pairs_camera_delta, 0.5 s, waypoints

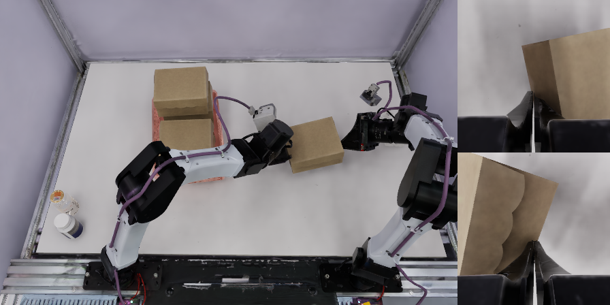R 324 -27 999, -70 -8 71, 71 -13 69, 1. L 160 -6 1012, 42 -27 87, 86 -20 -47, 1. Camera 956, -2 -50 -87

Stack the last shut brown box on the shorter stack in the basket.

R: position x=-83 y=-23 z=-78 rotation rx=-3.1 ry=-0.5 rz=+4.0 grip=+1 | L: position x=-58 y=-34 z=-100 rotation rx=+1.1 ry=+8.5 rz=+3.1 grip=+2
